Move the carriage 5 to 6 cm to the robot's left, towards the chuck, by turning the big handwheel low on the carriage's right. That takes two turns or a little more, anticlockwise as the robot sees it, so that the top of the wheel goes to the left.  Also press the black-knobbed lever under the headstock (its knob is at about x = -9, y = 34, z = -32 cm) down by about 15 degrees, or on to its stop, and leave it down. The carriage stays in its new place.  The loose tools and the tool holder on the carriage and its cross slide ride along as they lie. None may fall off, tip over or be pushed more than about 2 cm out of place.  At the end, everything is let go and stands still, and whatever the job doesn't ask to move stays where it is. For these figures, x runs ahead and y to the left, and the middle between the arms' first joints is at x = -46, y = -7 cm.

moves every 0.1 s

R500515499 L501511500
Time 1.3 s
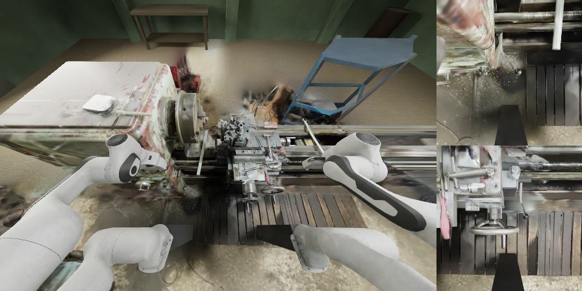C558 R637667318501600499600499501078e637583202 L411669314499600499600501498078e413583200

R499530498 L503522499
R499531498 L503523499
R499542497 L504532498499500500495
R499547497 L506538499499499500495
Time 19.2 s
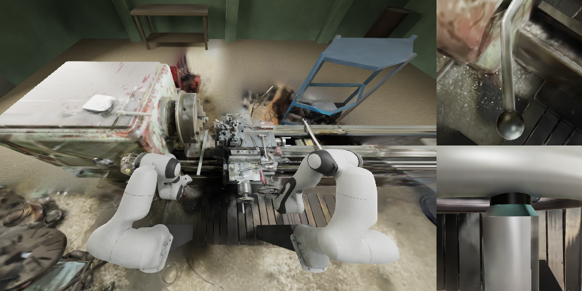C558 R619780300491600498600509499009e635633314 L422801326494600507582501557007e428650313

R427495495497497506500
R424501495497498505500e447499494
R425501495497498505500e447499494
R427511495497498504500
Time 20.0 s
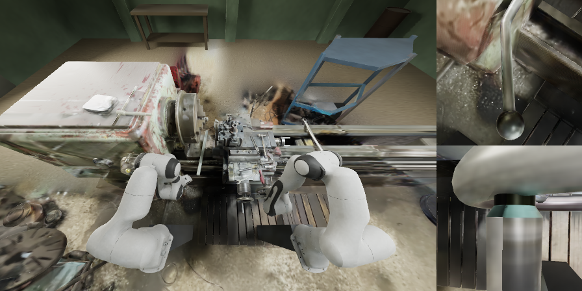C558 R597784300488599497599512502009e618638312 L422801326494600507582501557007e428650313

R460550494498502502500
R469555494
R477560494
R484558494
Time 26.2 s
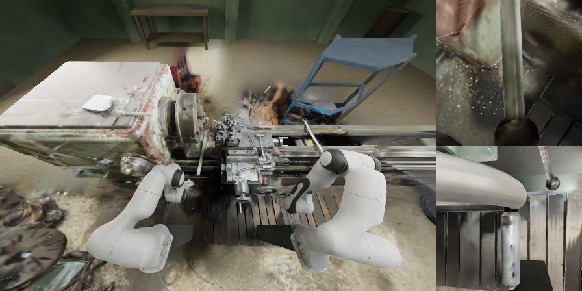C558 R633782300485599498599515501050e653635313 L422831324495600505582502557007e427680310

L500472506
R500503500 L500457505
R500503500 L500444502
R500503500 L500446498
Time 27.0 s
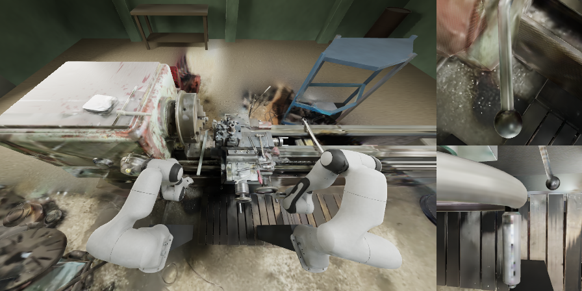C558 R633781300485599498599515501050e653635313 L422816326495600506582501557007e428666313

R500503500 L499465493
R500503500 L499468494
R500503500 L499471495
R500503500 L499472495
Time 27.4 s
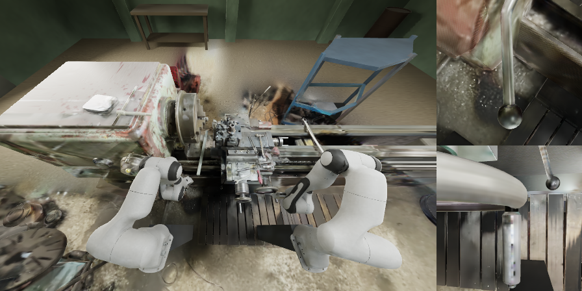C558 R633781300485599498599515501050e653635313 L422811325495600506582501557007e428661313

R500503500 L499473496
R500503500 L498473496
R500503501 L498473496
R500503501 L498475496
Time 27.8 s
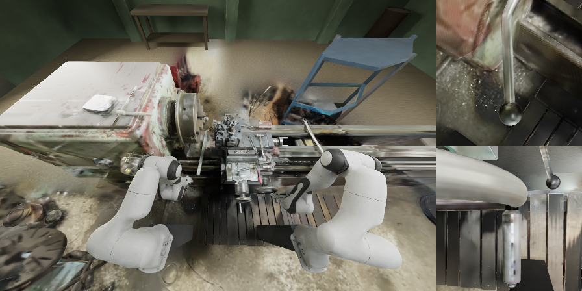C558 R632782300485599497599515501050e653635313 L422808325495600506582501557007e428658314

R500502501 L499478496
R500502501 L499481496
L499483496
L499484496
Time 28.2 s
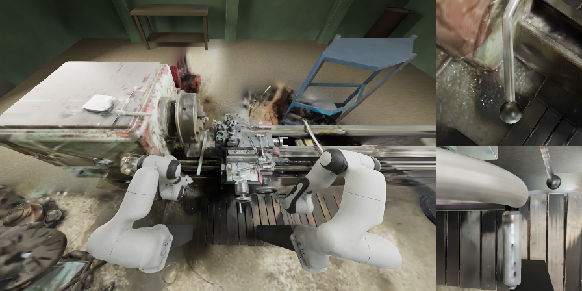C558 R632782300485599497599515501050e653636313 L422807325495600506582501557007e428656314

L499484497
L499485497
L499488497
L500493498
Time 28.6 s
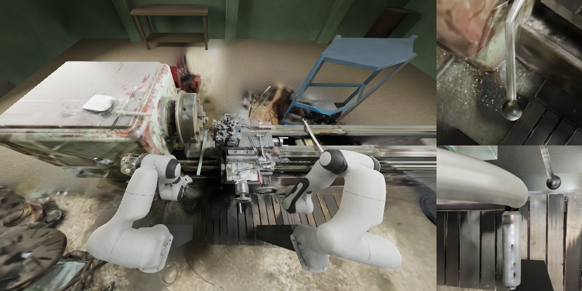C558 R632782300485599497599515501050e653636313 L422803324494600506581501558007e428653313

L500498499
hold
L500504500
L500504501
L500504501
L500504501
L500504501
L500504501
L500504501
L500504501
L500504501
L500504501
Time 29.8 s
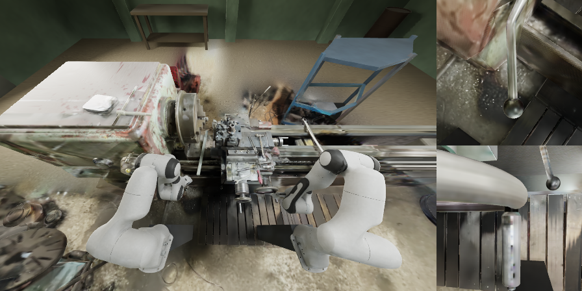C558 R632782300485599498599515501050e653636313 L422802324494600506581501558007e428652313

L500504501
L500503501
L500502501
hold
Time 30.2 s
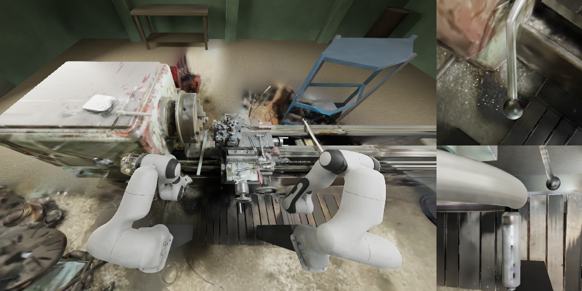C558 R632782300485599498599515501050e653636313 L422803324494600506581501558007e428653313

hold
hold
hold
hold
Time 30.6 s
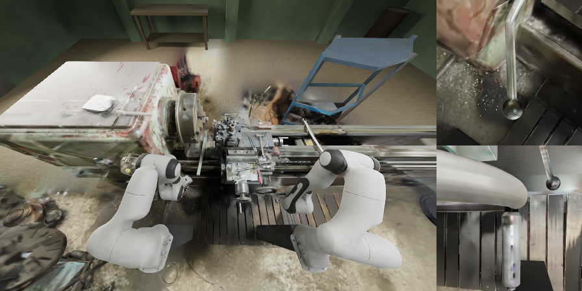C558 R632782300485599498599515501050e653636313 L422803324494600506581501558007e428653313

hold
hold
hold
hold
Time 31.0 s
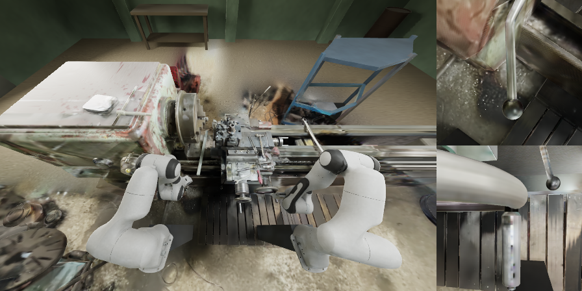C558 R632782300485599498599515501050e653636313 L422803324494600506581501558007e428653313

hold
hold
hold
hold
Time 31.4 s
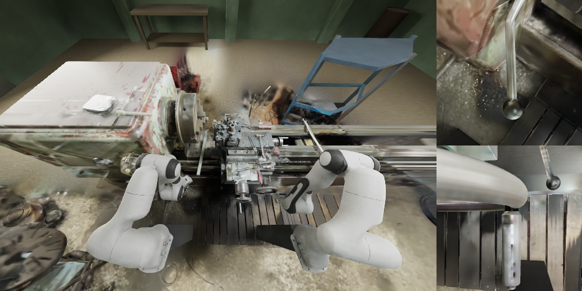C558 R632782300485599498599515501050e653636313 L422803324494600506581501558007e428653313

done
